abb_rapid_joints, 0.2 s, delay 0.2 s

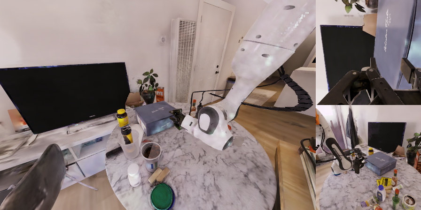R joints 24 35 -8 -126 -148 115 83, 678 85 175, 97 -21 -13, -13 1 -99, 44. Camera 331 530 531, 65 -61 -44, -70 -72 -3
MoveAbsJ [24.1,35.3,-7.5,-126.4,-148.3,114.7,83.2], vmax, fine, tool0;
g_MoveTo 44.0;

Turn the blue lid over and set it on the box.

MoveAbsJ [24.1,35.5,-7.5,-126.1,-148.2,115.2,82.9], vmax, fine, tool0;
g_MoveTo 43.8;
